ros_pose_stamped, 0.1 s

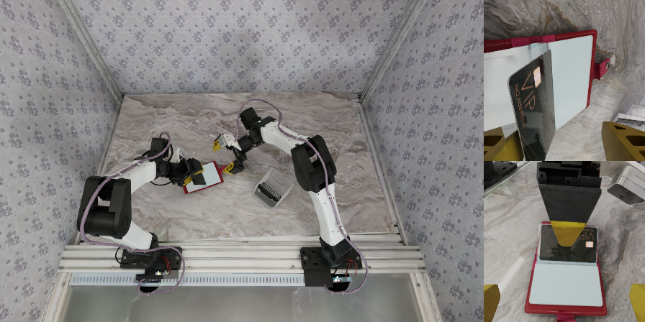R 332 77 100, -34 83 -44, 91 41 5, 92. L 295 170 54, 25 -64 -73, 28 -68 68, 50. Camera -167 -1 955, 50 0 -87, 0 -100 0
right_pose: {position: {x: 0.3324, y: 0.0771, z: 0.1001}, orientation: {x: -0.451, y: -0.719, z: -0.306, w: 0.432}}
right_gripper: {position: 0.0924}
left_pose: {position: {x: 0.2947, y: 0.1697, z: 0.0538}, orientation: {x: 0.913, y: 0.179, z: 0.065, w: 0.361}}
left_gripper: {position: 0.0500}

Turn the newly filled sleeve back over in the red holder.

right_pose: {position: {x: 0.3067, y: 0.0454, z: 0.1069}, orientation: {x: -0.447, y: -0.784, z: -0.237, w: 0.359}}
right_gripper: {position: 0.0930}
left_pose: {position: {x: 0.3097, y: 0.1455, z: 0.0668}, orientation: {x: 0.912, y: 0.183, z: 0.072, w: 0.360}}
